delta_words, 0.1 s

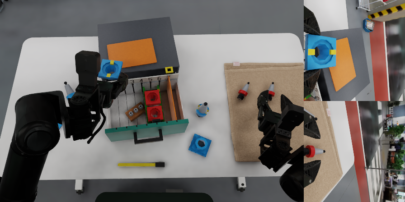R 420 763 346, 33 34 88, 93 0 -36, 45. L -134 645 368, 10 60 79, 99 1 -13, 64. Camera 850, -1 92 39, 100 1 0

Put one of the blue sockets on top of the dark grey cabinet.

R right 0 open 1 L right 27 up 2 away 26 tipaway 1 cw 3 close 41
